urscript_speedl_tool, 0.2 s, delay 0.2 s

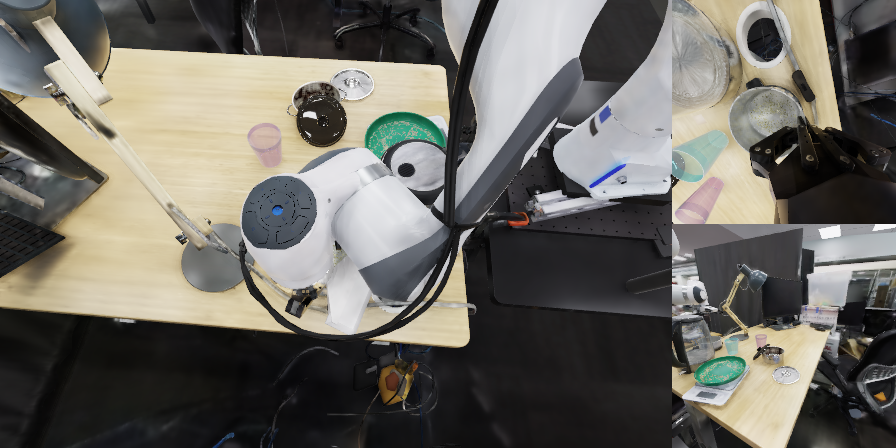R -42 595 159, 3 100 7, -42 8 -91, 4. Camera 639, 0 90 44, 100 0 0

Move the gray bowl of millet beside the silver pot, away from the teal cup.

speedl(in_tool([-0.038, 0.003, -0.121, 0.00, 0.00, 0.00]), a=5)
rq_move(254)
